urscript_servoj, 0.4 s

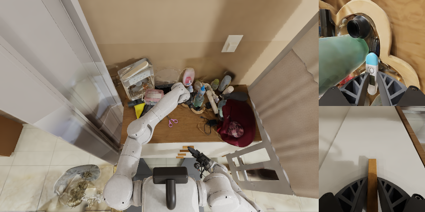R joints 50 46 -102 -93 -82 -22 -50, 260 -167 -123, 65 76 0, 0 0 100, 14. L joints 12 -99 -22 -43 29 -18 -68, 562 -174 25, 25 -37 -89, -34 83 -44, 19. Camera 48 26 1031, 43 2 -90, 0 -100 -2
servoj([0.8690, 0.7954, -1.7822, -1.6237, -1.4330, -0.3806, -0.8713]) # right
rq_move(215) # right
servoj([0.2168, -1.7348, -0.3767, -0.7468, 0.5068, -0.3085, -1.1952]) # left
rq_move(200) # left

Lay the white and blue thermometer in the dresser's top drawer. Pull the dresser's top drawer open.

servoj([0.7051, 0.7763, -1.7679, -1.6619, -1.4796, -0.2989, -0.9651]) # right
rq_move(255) # right
servoj([0.2212, -1.5886, -0.4156, -1.0812, 0.4570, -0.1630, -1.3479]) # left
rq_move(255) # left
